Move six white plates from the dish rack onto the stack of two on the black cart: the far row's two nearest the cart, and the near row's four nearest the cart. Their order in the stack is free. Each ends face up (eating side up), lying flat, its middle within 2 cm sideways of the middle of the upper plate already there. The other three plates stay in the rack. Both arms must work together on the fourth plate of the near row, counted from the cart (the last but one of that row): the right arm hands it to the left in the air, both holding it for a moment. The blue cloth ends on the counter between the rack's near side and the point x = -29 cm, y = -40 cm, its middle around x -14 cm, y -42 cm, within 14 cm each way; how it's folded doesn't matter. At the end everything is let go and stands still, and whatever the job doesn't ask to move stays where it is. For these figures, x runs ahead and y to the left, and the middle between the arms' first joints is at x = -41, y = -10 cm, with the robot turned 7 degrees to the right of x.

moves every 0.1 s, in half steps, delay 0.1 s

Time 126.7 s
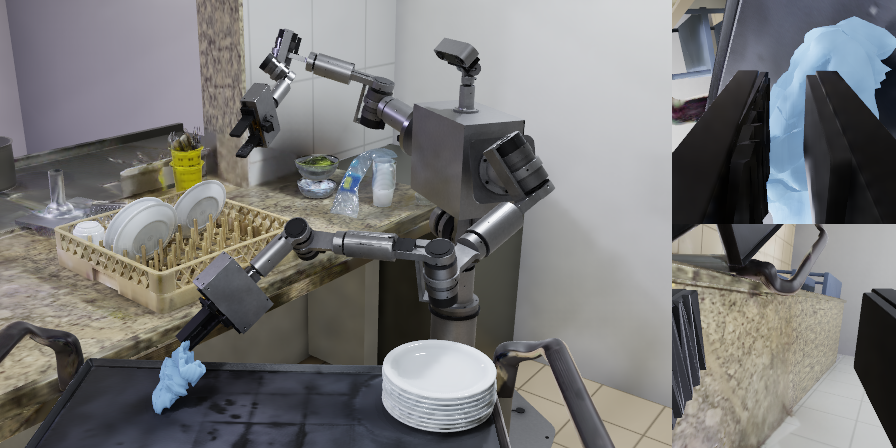C520 R441617708464539415485408464051e458588843 L429677570431557455548582531011e550642588

L474482560494516510490e495506507
L456468621493530517490e493510513
L448456685492544524490e489516519
L460448747493558530490e489520522
L491444801497570533490e490522525
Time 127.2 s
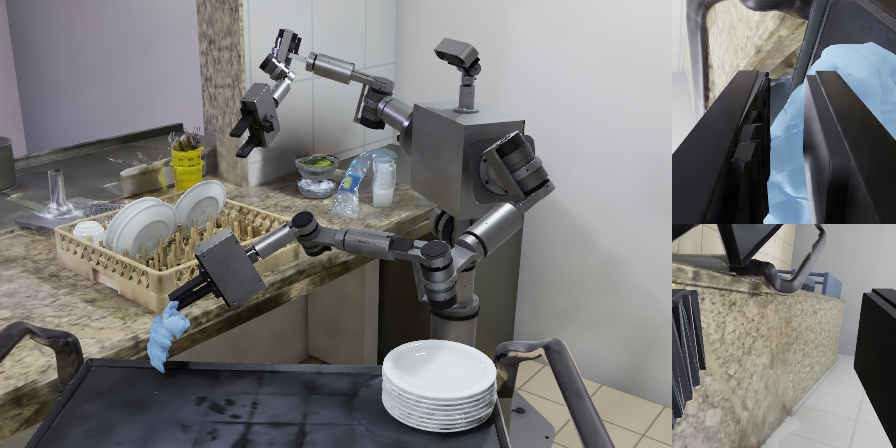C520 R441617708464539415485408464051e458588843 L419667603413542475540591513011e549644590

L539440837501578533490e489526528
L596438853505584531490e490528530
L571466697502548517490e495516516
L600468684505548515490e495514516
L680446770512576523490e495522525
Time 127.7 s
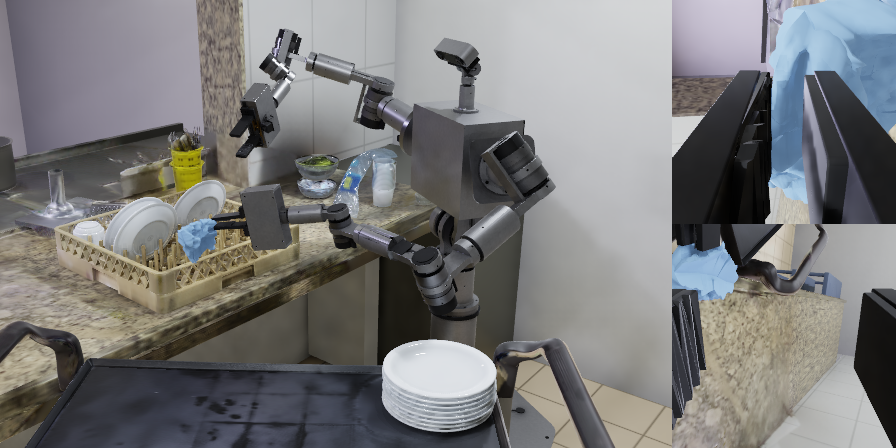C520 R441617708464539415485408464051e458588843 L434654680408517536517599496010e546650597

L623470662506546512490e496516518
L631472629507540510491e497514517
L703454675510562515491e496518522
L708458650509560513491e496518522
L660468594509542509491e499514516
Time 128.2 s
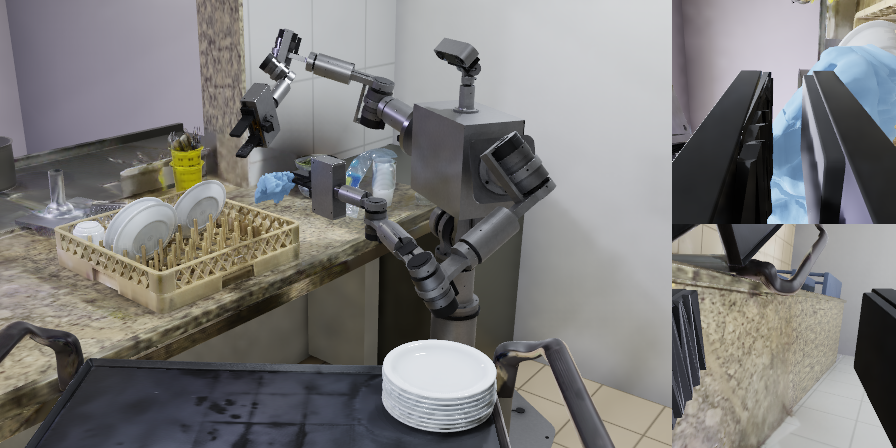C520 R441617708464539415485408464051e458588843 L480642731440500580500600500009e545654602

L593484547505524504491e500508509
L534496514501510502491e501502502
L505500502
hold
hold
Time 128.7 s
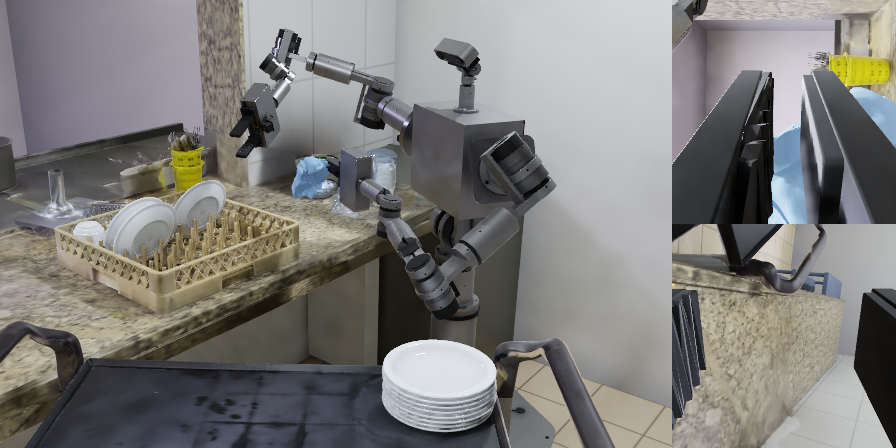C520 R441617708464539415485408464051e458588843 L498639740454496589497600504009e545656604

hold
L499502507499500498492e494496505
L495512525498500492492e480492519
L491526549497502486492e466486540
L489540571493504481492e453476558
